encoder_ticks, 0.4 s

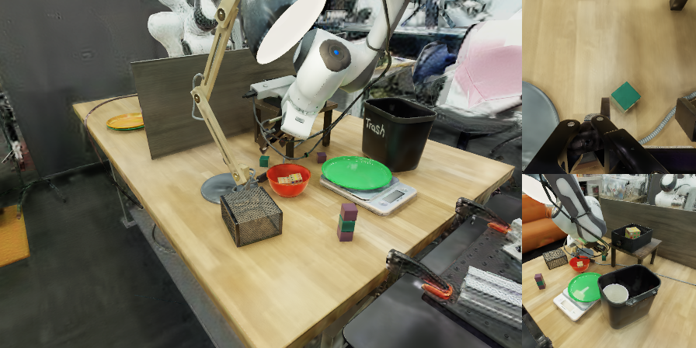R joints -4 39 5 -110 -139 173 -44, 649 52 68, 61 -4 -79, -3 -100 3, 64. Camera 29 567 434, 69 -53 -49, -61 -79 -2
1999,2488,2110,802,472,4015,1544,64

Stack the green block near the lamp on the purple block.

2006,2491,2102,803,497,4047,1531,65
